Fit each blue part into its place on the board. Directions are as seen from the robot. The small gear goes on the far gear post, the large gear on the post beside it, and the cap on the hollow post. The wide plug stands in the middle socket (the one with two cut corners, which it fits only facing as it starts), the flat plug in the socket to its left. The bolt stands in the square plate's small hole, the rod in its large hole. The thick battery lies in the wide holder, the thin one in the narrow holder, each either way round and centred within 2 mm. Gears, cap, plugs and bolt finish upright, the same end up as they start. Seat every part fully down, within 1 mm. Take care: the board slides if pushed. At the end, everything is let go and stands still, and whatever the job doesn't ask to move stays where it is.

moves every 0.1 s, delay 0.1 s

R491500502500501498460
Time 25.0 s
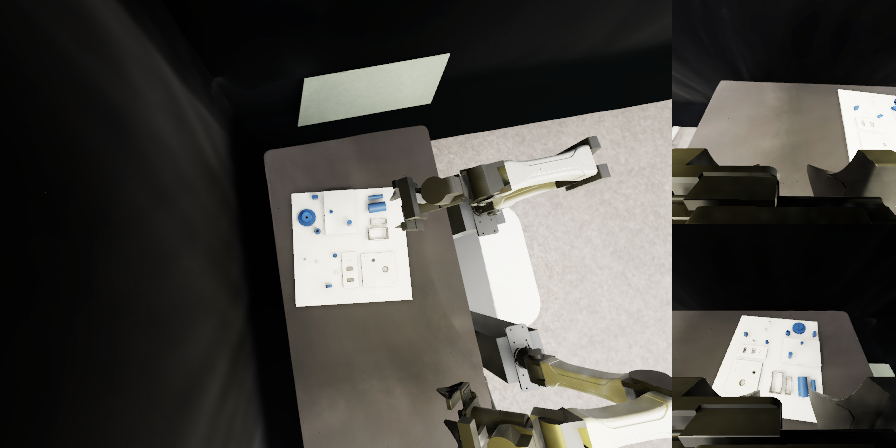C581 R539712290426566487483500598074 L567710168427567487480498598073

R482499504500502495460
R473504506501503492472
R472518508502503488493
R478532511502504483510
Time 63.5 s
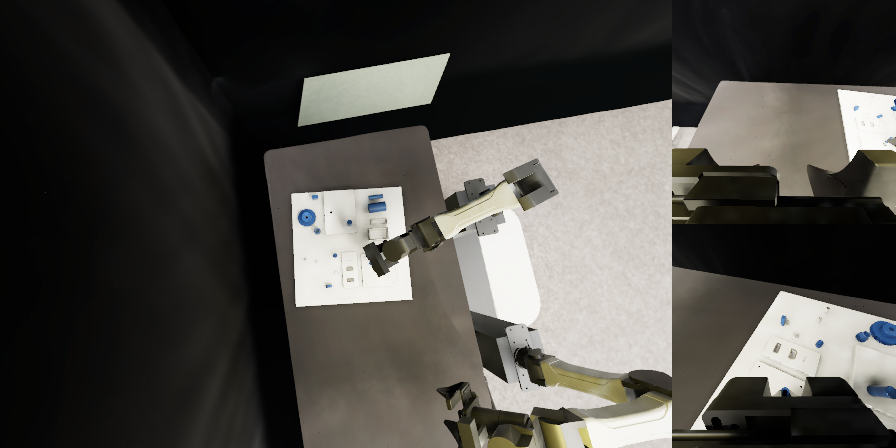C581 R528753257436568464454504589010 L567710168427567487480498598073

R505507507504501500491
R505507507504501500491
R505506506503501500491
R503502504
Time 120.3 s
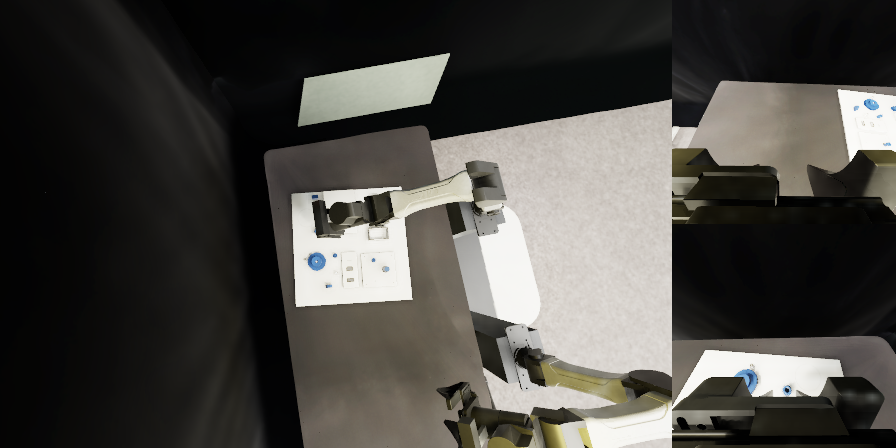C581 R485742283421560488485501599034 L567710168427567487480498598073

R507542504502499492500
R507537504501499493500
R504523504501500496500
R499504502
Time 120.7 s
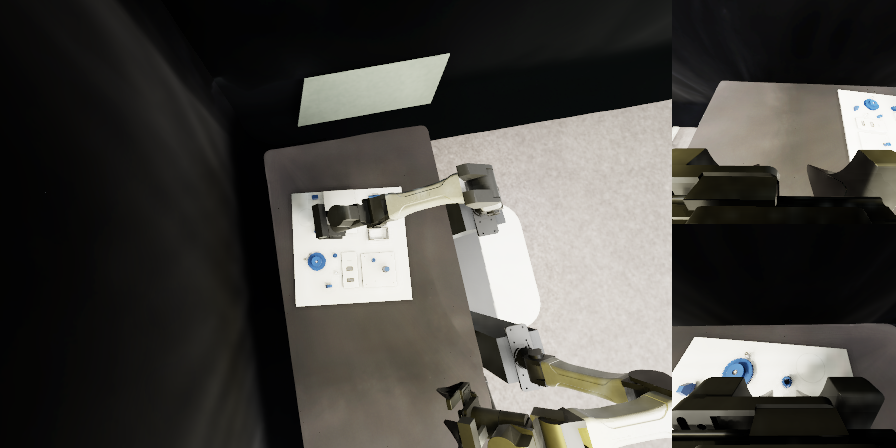C581 R489755284427567489485500599034 L567710168427567487480498598073

R495491500499500503500
R495489499499500503500
R496491499
R497491499
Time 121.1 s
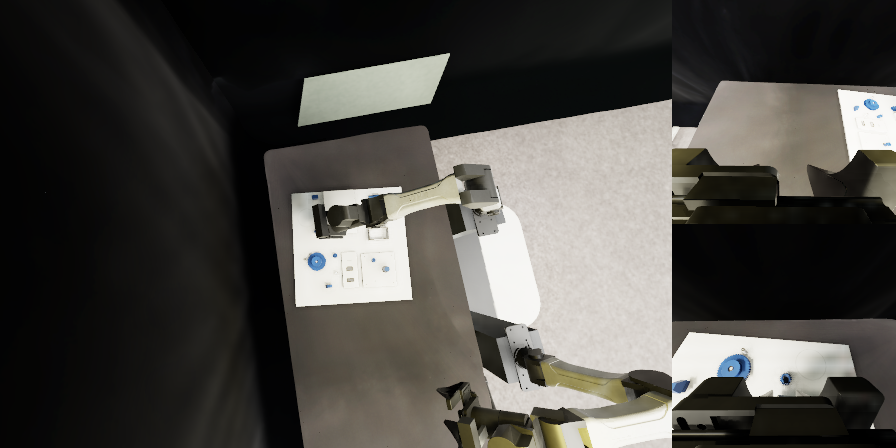C581 R489755285426567489485500599034 L567710168427567487480498598073

R497491500
R497492500
R497492500
R497492499
R497492499
R498493499
R499495499
R500497500
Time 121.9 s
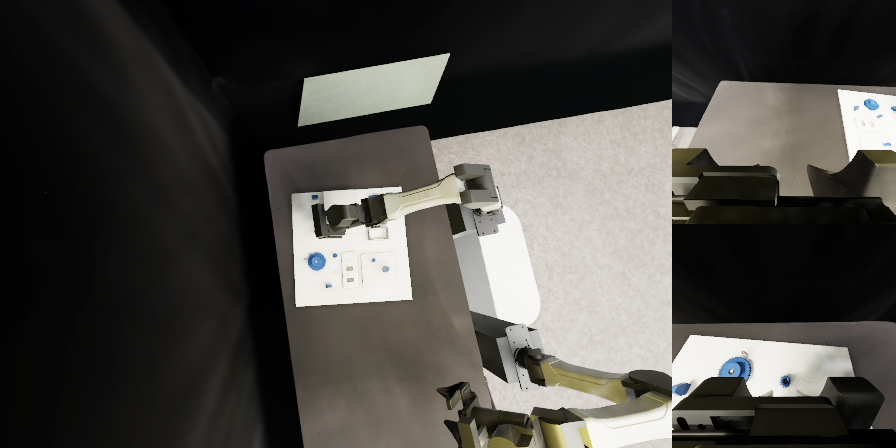C581 R488754285426566488485500599034 L567710168427567487480498598073

R500497500
R500497500
R501498500
R501498500
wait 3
R491495499500500503500
R481492497499500506500
R475492496499500508500
R473498496499500508500
R482514498500500503500
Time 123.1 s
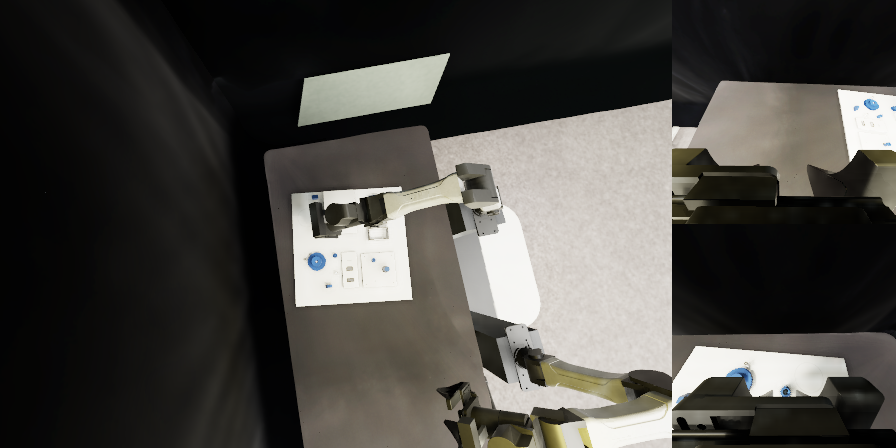C581 R482746284420558487485500599034 L567710168427567487480498598073

R492530499500500497500
R500542500501500493500
R504545500501500491500
R505543501501500491500
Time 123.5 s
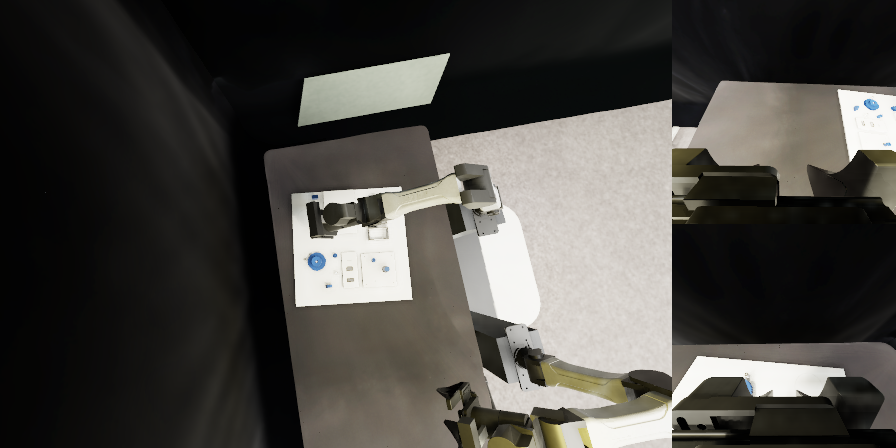C581 R480746283419557487485500599034 L567710168427567487480498598073

R505539501501500492500
R506540501501500491500
R507542502502500491500
R509545502502500490500
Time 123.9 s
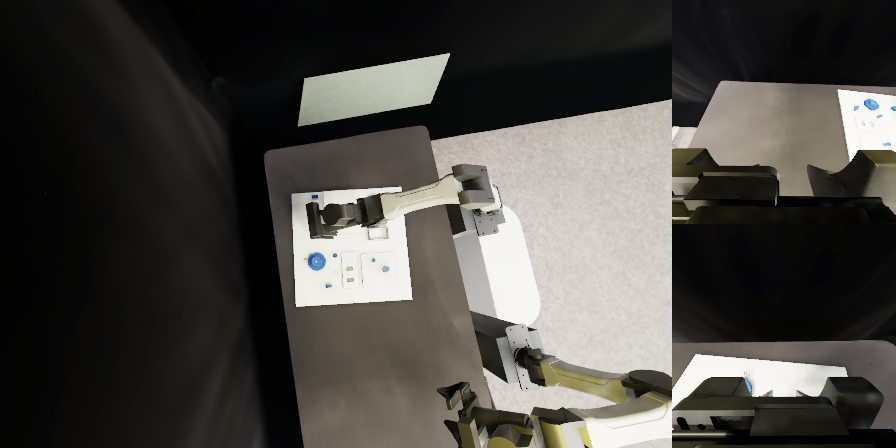C581 R480747283419558487484500599034 L567710168427567487480498598073

R510545502502500489500
R509543502501500490500
R509542502501500490500
R509541502501500490500
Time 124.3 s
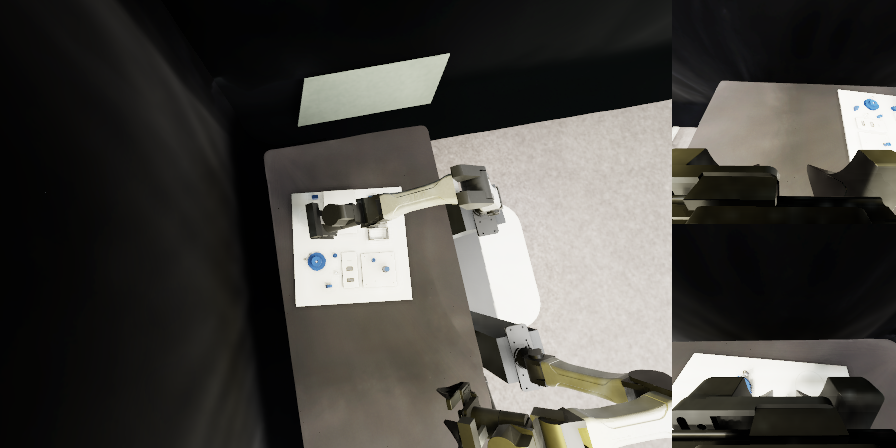C581 R480748283420558487484500599034 L567710168427567487480498598073

R509540502502500490500
R509540502502500490500
R509536502502500491500
R508525502501500494500
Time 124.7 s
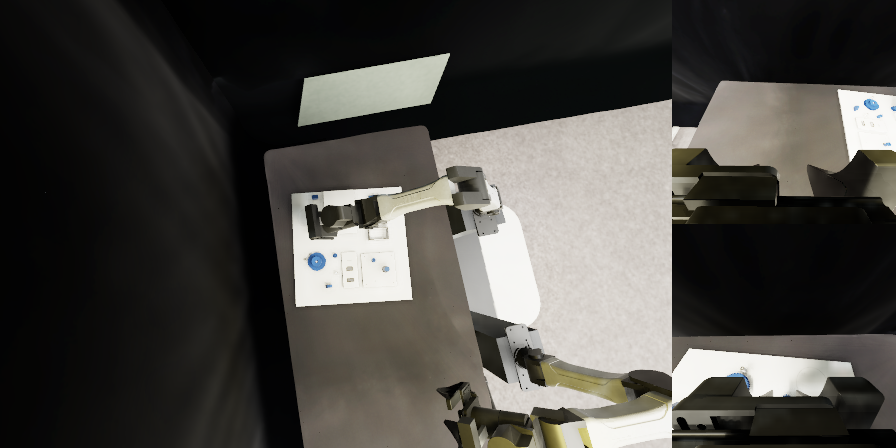C581 R481756283424563488484500599034 L567710168427567487480498598073

R505510501
R502502501
hold
hold
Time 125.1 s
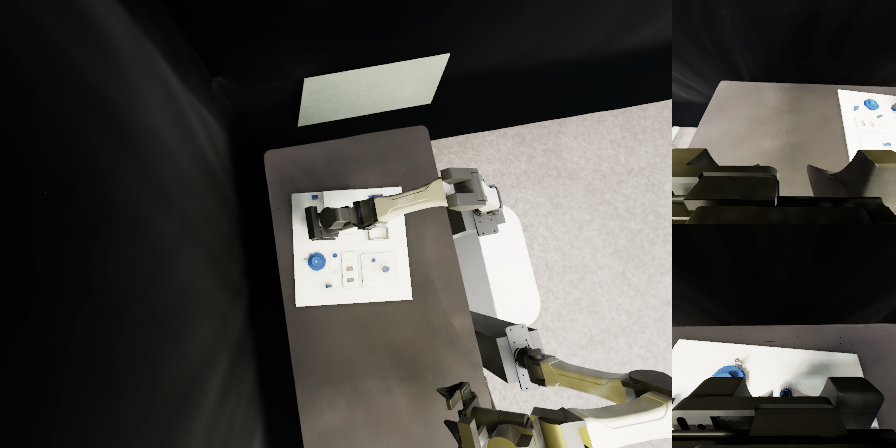C581 R482759284426566488484500599034 L567710168427567487480498598073

hold
R499496500
R498495500
R497494500
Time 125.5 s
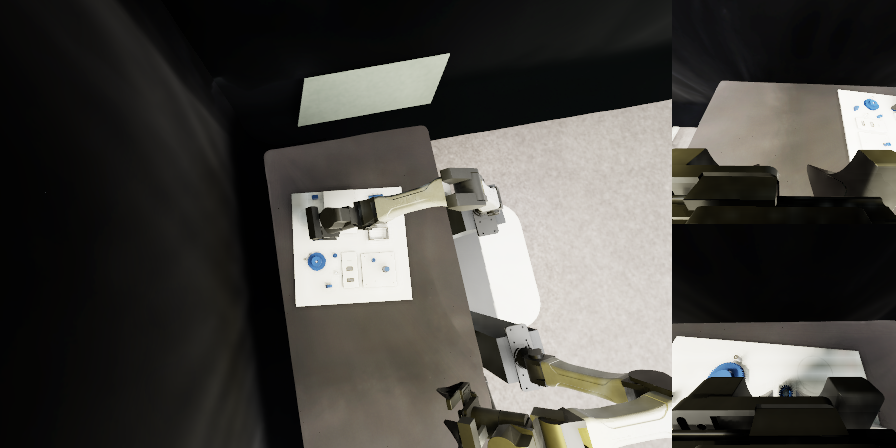C581 R483760284426566488484500599034 L567710168427567487480498598073

R497494500
R497494499
R497494499
R498495499
R498495499
R499496499
R499496499
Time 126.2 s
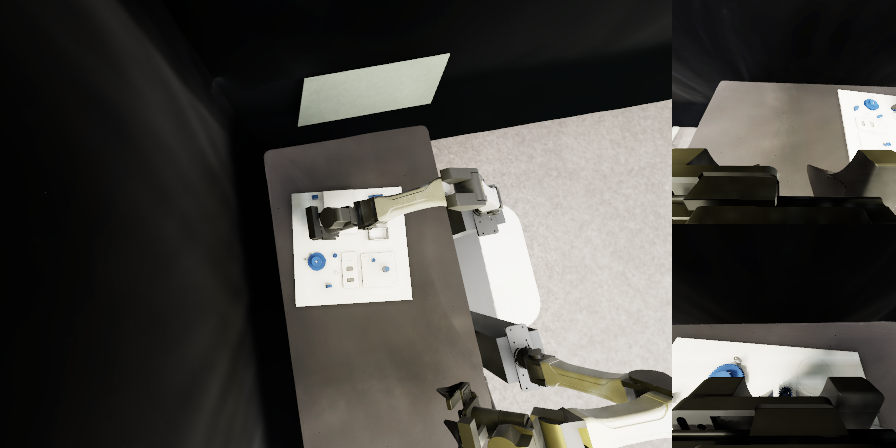C581 R483760284426566488484500599034 L567710168427567487480498598073

R499497499
R500497500
R500497500
R500498500500500500466
R500499500500500500466
R500499500500500500480
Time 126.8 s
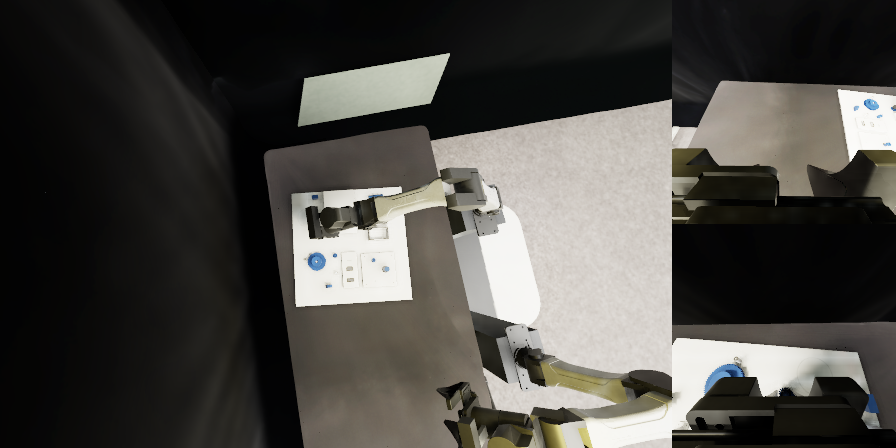C581 R483760284425565488484500599013 L567710168427567487480498598073

R501499500500500500488
R501499500500500500488
R501499500500500500488
R499487500500500502490
R497476499499500504490
R494463499499500506490
R492453499499500508490
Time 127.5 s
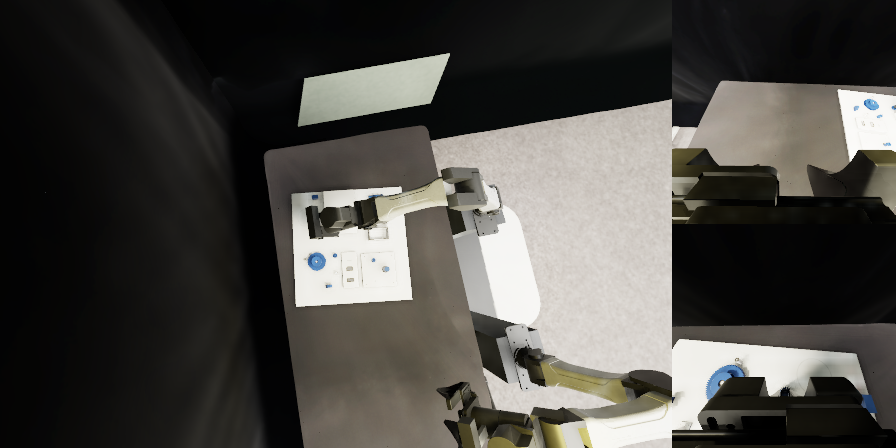C581 R482756284424564488484500599013 L567710168427567487480498598073

R490449492498499510490
R488448485498497512490
R488457474497495513490
R488466467497493515490
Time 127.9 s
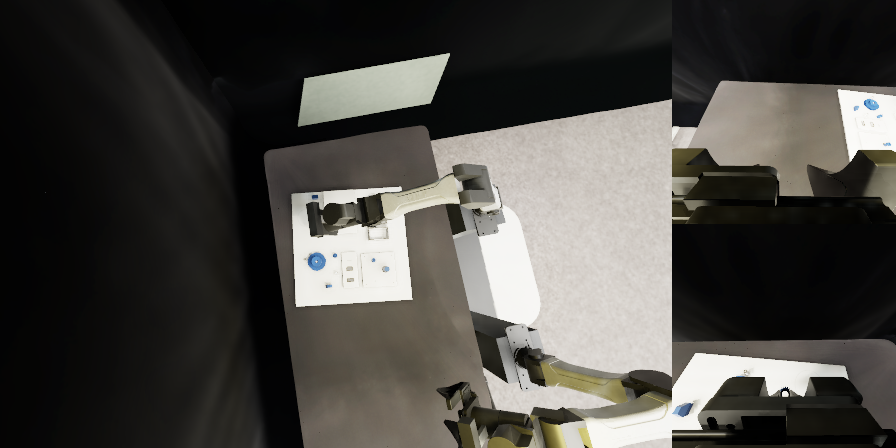C581 R480746283419557487484500599013 L567710168427567487480498598073

R485478459497492515490
R485489454497491515490
R485501454497491513490
R484514457498492510490
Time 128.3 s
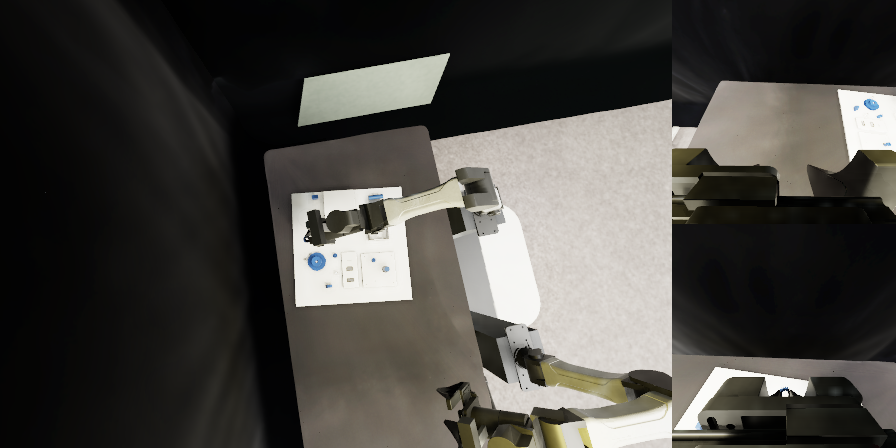C581 R476737272412543479477501597013 L567710168427567487480498598073

R487521468499495506490
R489533473500497501490
R491536476500498499490
R492530482
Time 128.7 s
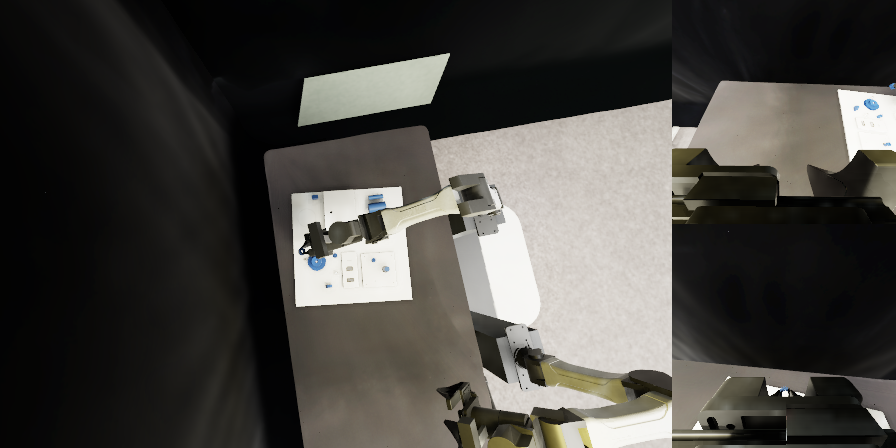C581 R473739264411537474472500596013 L567710168427567487480498598073

R494527487500499498490
R495525491501500497490
R497525493501501497490
R498528493501501496490
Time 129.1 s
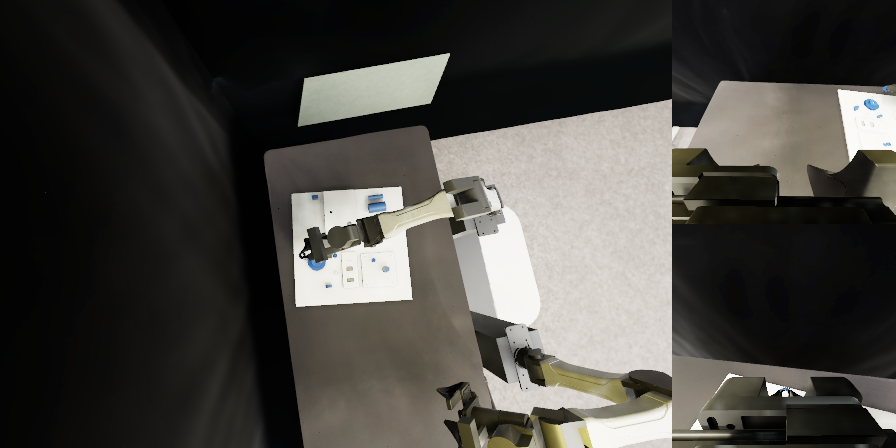C581 R473742263411538473471500596013 L567710168427567487480498598073

R499530494501500495490
R499529493501500495490
R500531494501500494490
R501532494502501494490
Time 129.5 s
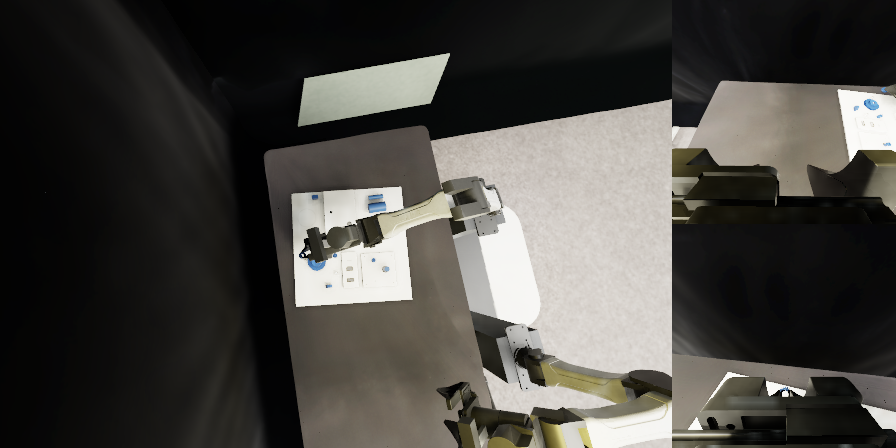C581 R473744263412538473471500596013 L567710168427567487480498598073

R503533495502501493490
R503532495502501493490
R503531494502500494490
R503531494502500494490
R503531494502500494490
R502531495502500494490
R502531495502501494490
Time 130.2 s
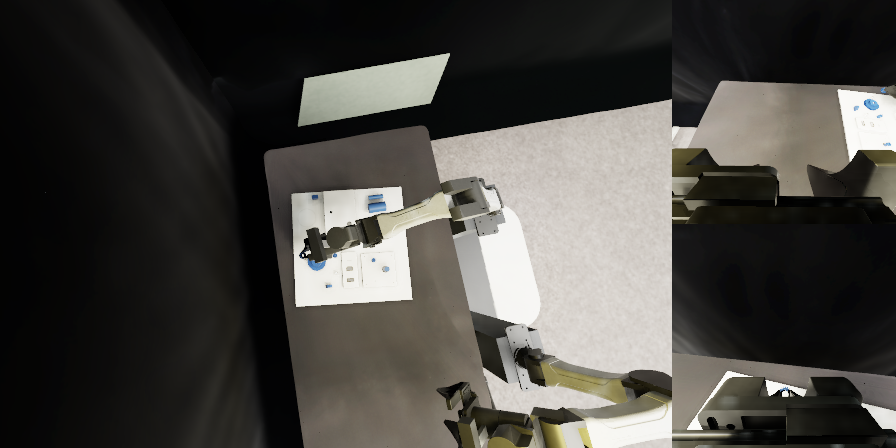C581 R473745263412539473471500596013 L567710168427567487480498598073

R502528495501500494490
R502516496501500496490
R500502499
R498493501
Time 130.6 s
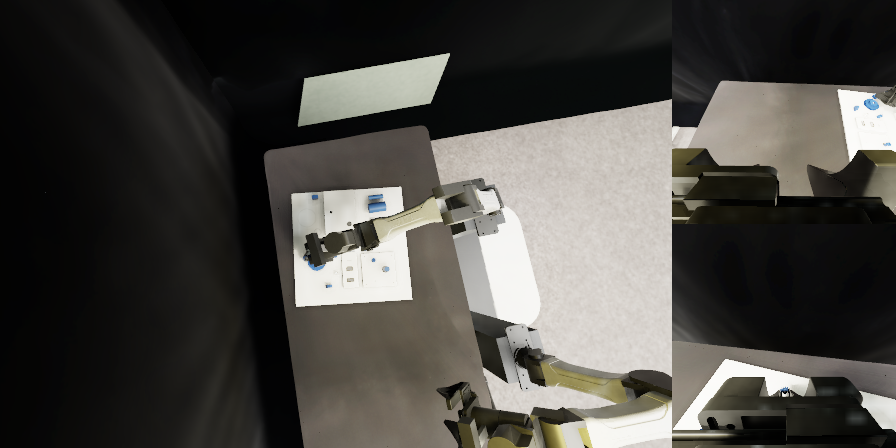C581 R475754261415545473470501595013 L567710168427567487480498598073

R497492502
R497492502
R498493502
R499495502
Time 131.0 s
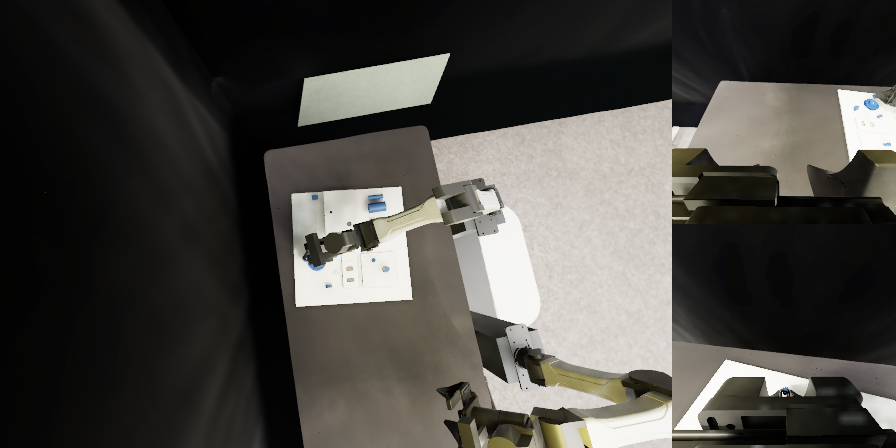C581 R474753261415545473470500595013 L567710168427567487480498598073

R500497502
R500497501
R499496501
R499496501
R499496501
R499496501
R499496500
R500496500
R500496500
R500497500
R500497499
R500497499
R500500499499500502490
R500503499
R500503499
R501506500
R501509500
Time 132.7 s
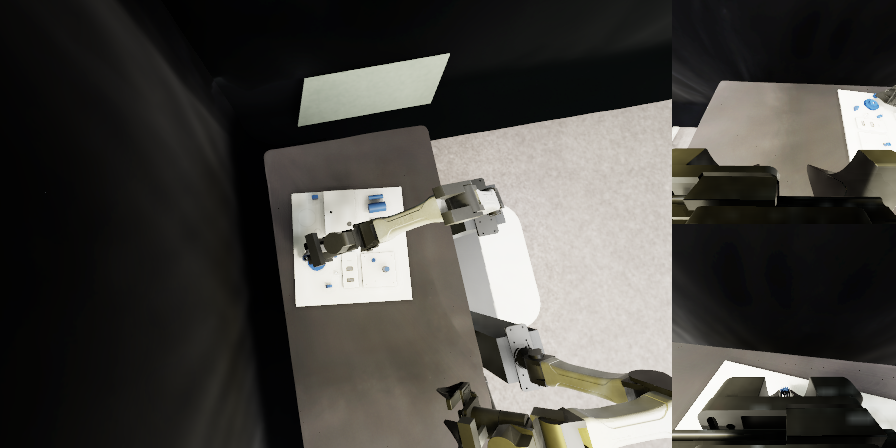C581 R474753261414545474471500596013 L567710168427567487480498598073

R502509500
R503510500
R503512501
R504513501
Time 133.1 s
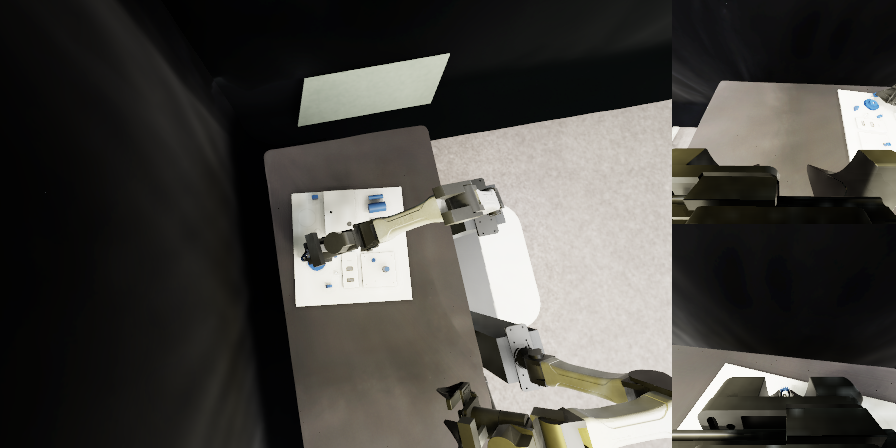C581 R473752261414543473471501596013 L567710168427567487480498598073

R504513501
R504512501
R502508500
R500504500
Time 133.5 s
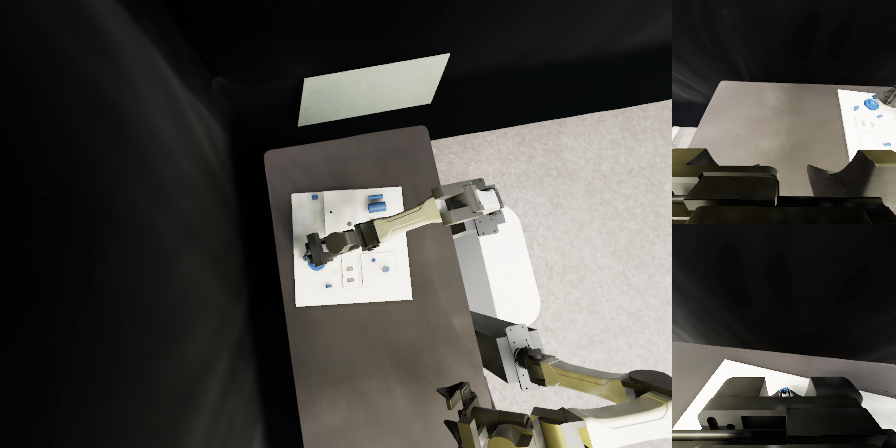C581 R475755261414543473471501596013 L567710168427567487480498598073

R499503500
R500504500
R501505500
R501505500
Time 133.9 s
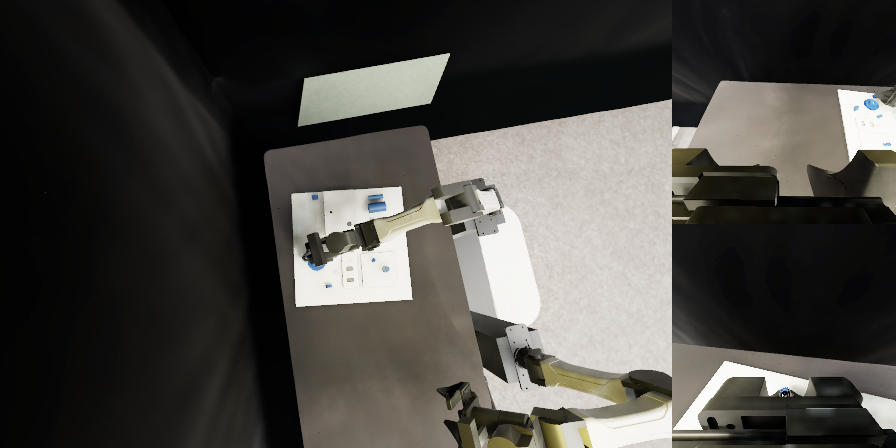C581 R474754261413542473471501596013 L567710168427567487480498598073

R501505500
R501505500
R501505500
R501505500
R501505500
R501505500
R501505500
R501505500
R501504500
R501503500
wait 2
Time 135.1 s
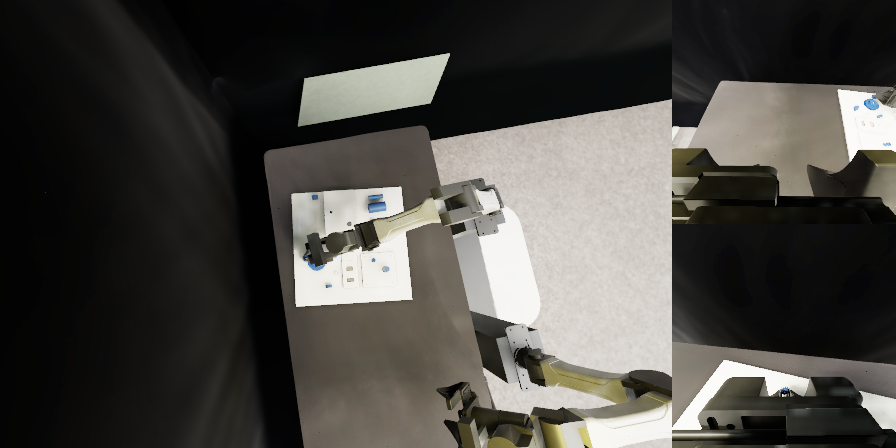C581 R474755261414543473471501596013 L567710168427567487480498598073

hold
R499503500
R498505500
R497507499
R495508499
R495509499
R495508499501500498490
R497508499502500494490
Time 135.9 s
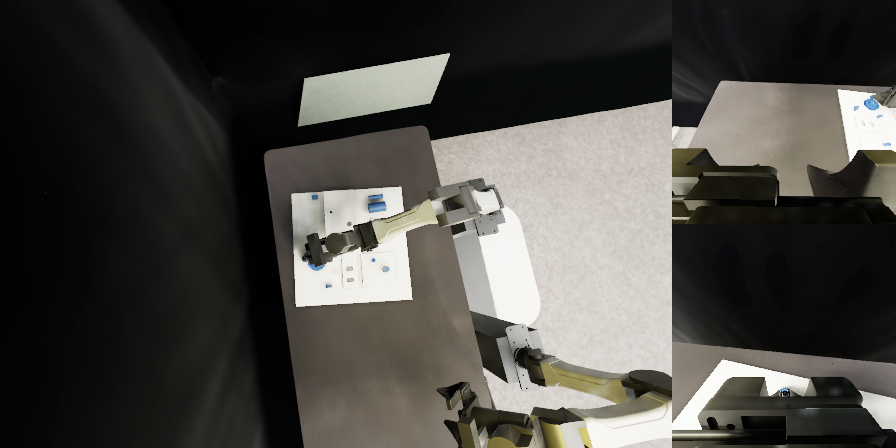C581 R473757261413542473471501596013 L567710168427567487480498598073

R498508500503500490490
R499510500505500486490
R501511501505500484490
R503509501505500484490
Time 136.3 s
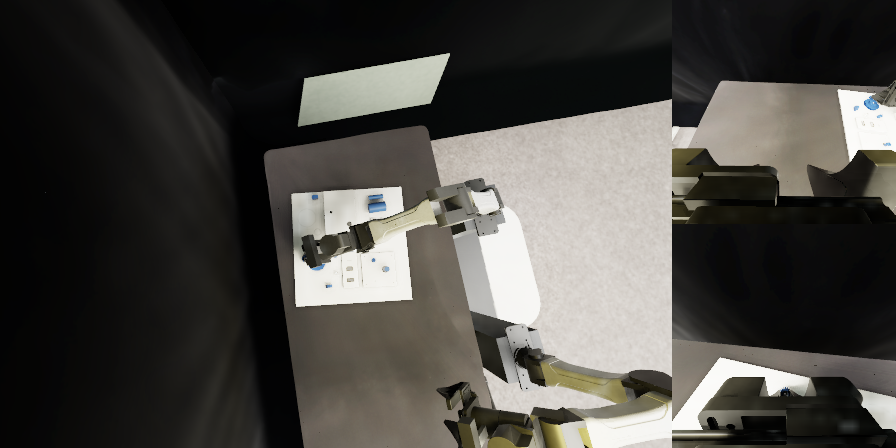C581 R473759261418552475471501596013 L567710168427567487480498598073

R504508502505500484490
R504507502504500488490
R505507502503500492490
R505506502502500495490
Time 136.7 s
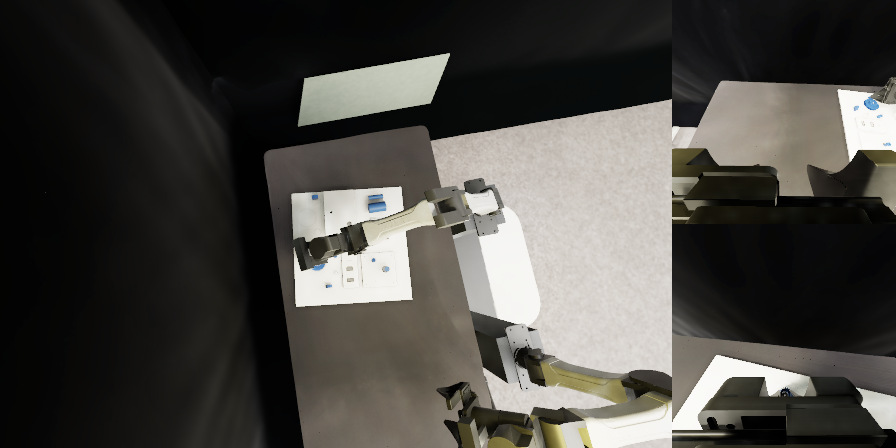C581 R473759260423560476471501596013 L567710168427567487480498598073

R505506502502500496490
R505506502502500496490
R505506502502500496490
R505506502502500496490
R504506501502500496490
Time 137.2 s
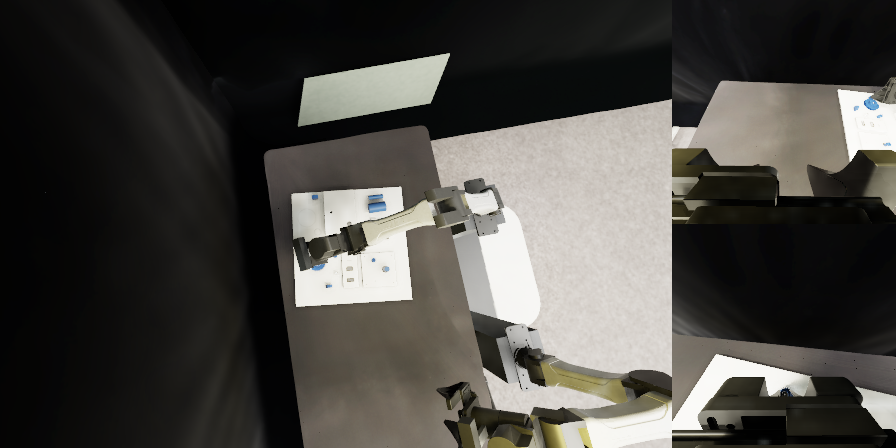C581 R473759261424561477471501596013 L567710168427567487480498598073

R503505501501500497490
R504506501
R503505501
R503505501
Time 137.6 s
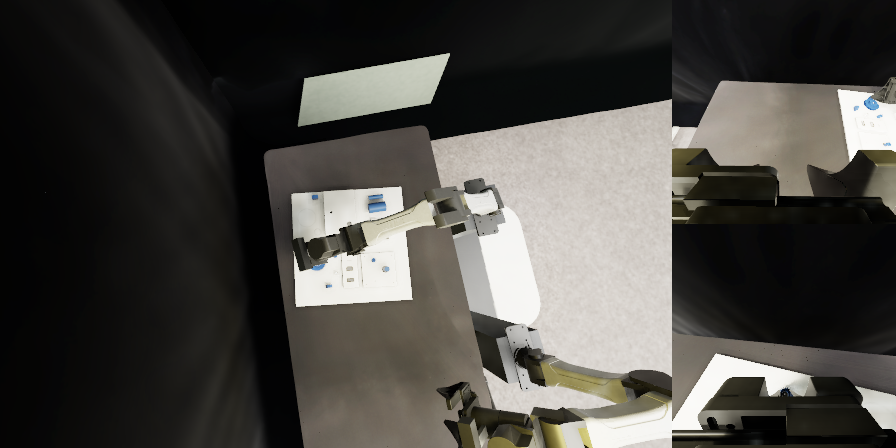C581 R473759261425562477471501596013 L567710168427567487480498598073

R503505501
R503505501
R503505501
R503505501
R503505501
R503505501
R503505501
R503504501
R503504501
R503504501
R503504501
R503504501
R501501500
R500497500500500500490
R500495500500500500516
R500494500500500500516
R500493500500500500515
R499490502
R497473501499500504500
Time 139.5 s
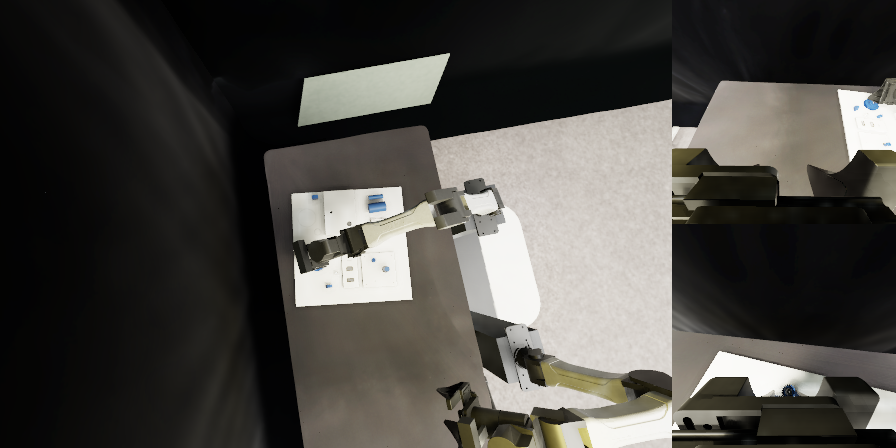C581 R474760259426563477471501596029 L567710168427567487480498598073

R497458501498500506500
R498444502498500507500
R500430502498500508500
R507428503499500505500
R512429503500499502500
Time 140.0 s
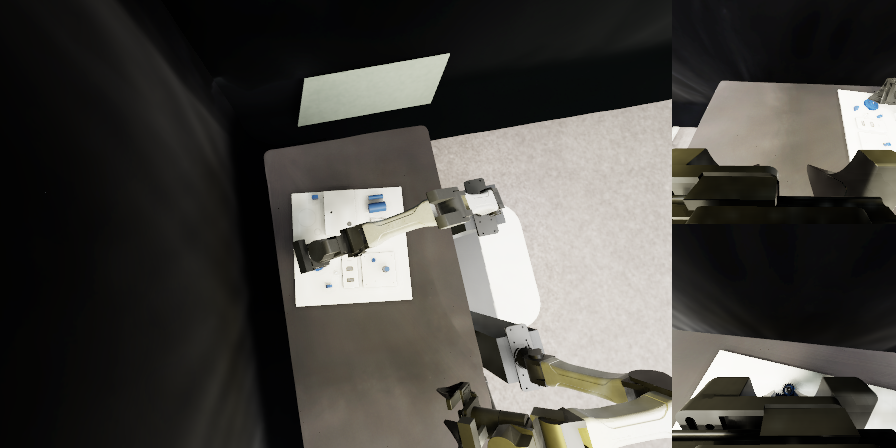C581 R476759260427565477471501596027 L567710168427567487480498598073

R514435503500499501505
R514440502500498500505
R513440501500498502500
R514441500500498502500
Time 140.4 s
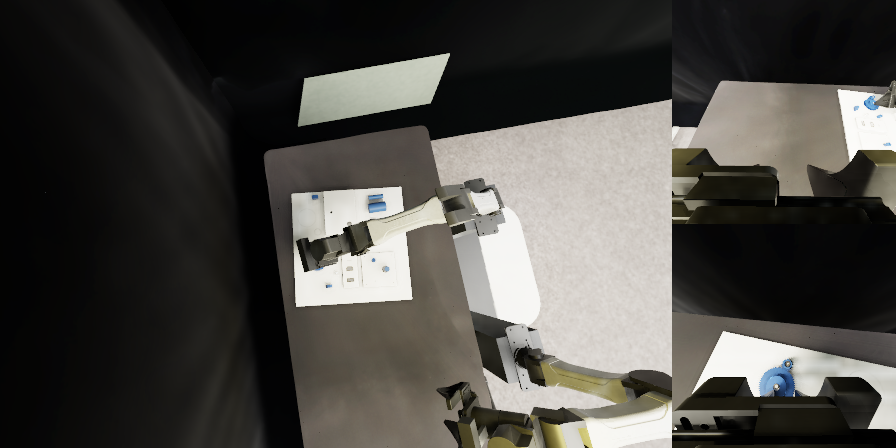C581 R487758263441578482472501596032 L567710168427567487480498598073

R516442499500497503500
R515440496499497505500
R507440493497497511500
R502446491495497515500
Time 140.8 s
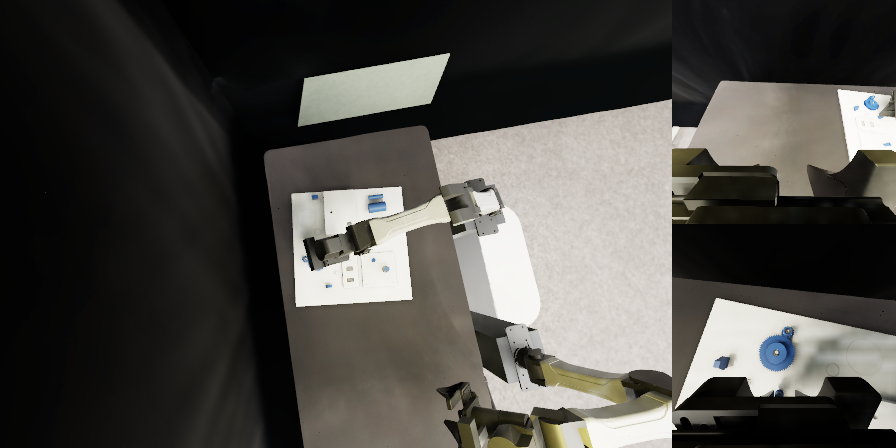C581 R498759266454588486471501596032 L567710168427567487480498598073

R494458491495497515500
R483464490495498515500
R474465488495498517500
R471462487494498518500
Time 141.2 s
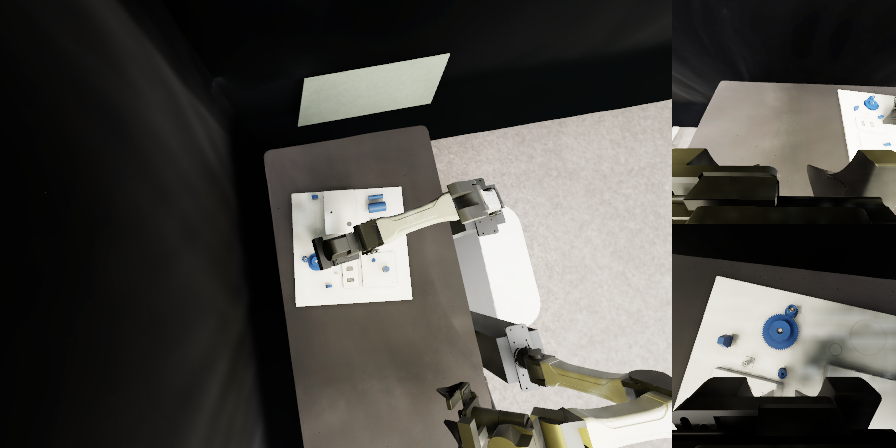C581 R506760267459590487470501596032 L567710168427567487480498598073

R473466487494498517500
R473468487495498516500
R474471488495498515500
R474472488495498515500
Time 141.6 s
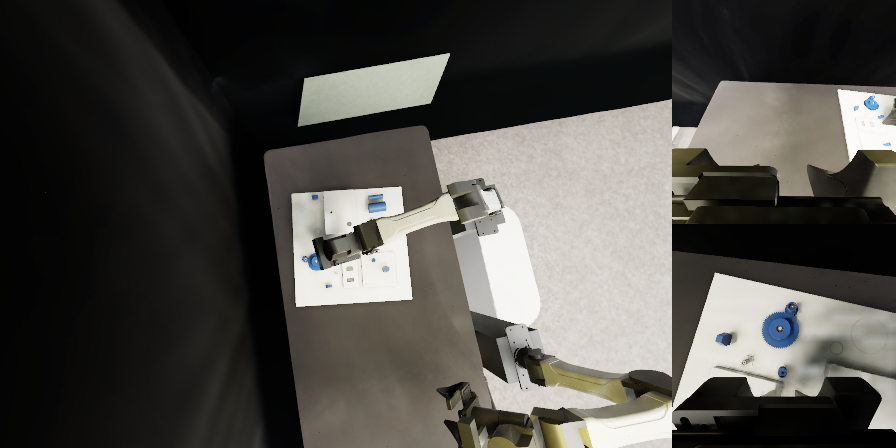C581 R506760268460591487470500596032 L567710168427567487480498598073

R474474488495498514500
R475477488496498513500
R475477488496498513500
R474477488495498514500
R472476487495498515500
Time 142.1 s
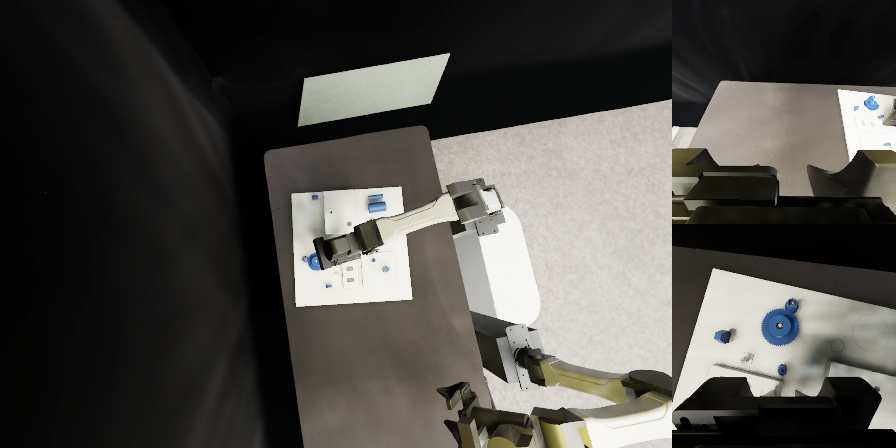C581 R507761268462591488470500596032 L567710168427567487480498598073

R472476487495498515500
R472476487495498515500
R472476487495498515500
R472476487495498515500
R472476487495498515500
R472476487495498515500
R467476486494498517500
R462475485494498519500
R458477484493498521500
R455479484493498522500
R456482484493498521500
R458486484494498520500
R458486484494498520500
R459488485494498519500
R460491485494498518500
R461493485494498517500
R463496486495498516500
R465498486495498515500
R465499487495498515500
R465499487495498515500
R465498487495498515500
R465499486495498515500
R465498487495498515500
R465499486495498515500
R465499486495498515500
R465498486495498515500
R465498486495498515500
R461485485494499518500
R457472484493500521500
R454467483492501523500
R451463482492501525500
R453469483492501524500
R455476483493501522500
R455476483493501522500
R456481484493501521500
R458485485494501519500
R459487485494501518500
R460489485494501518500
R461492485495501517500
R462494486495501516500
R464497486495501515500
R465499487495501515500
R465499487495501515500
R465499487495501515500
R465499487495501515500
R465499487495501515500
R465499487495501515500
R465499487495501515500
R465499487495501515500
R465499487495501515500
R479499491497501509468
R494499495499500503468
R499499502501500501482
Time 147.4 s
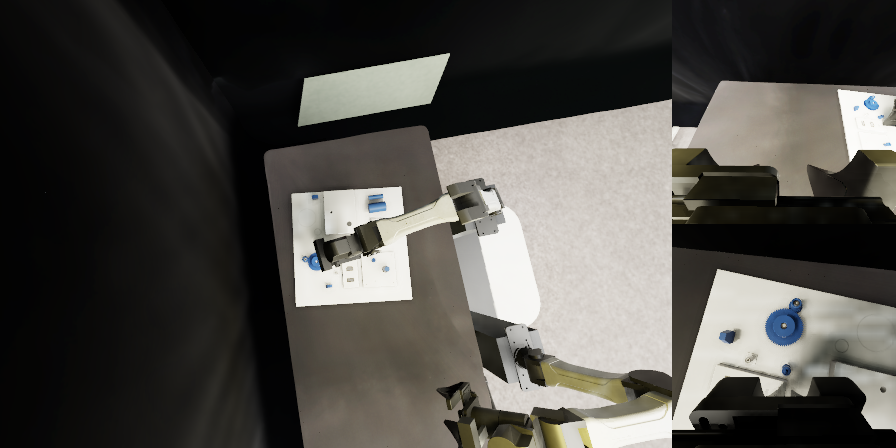C581 R508761266461591488470500595000 L567710168427567487480498598073

R498499503
R498499502
R497498502
R497498502
R495491501
R493484500498500503500
R490472499497500506500
R484458497496500510500
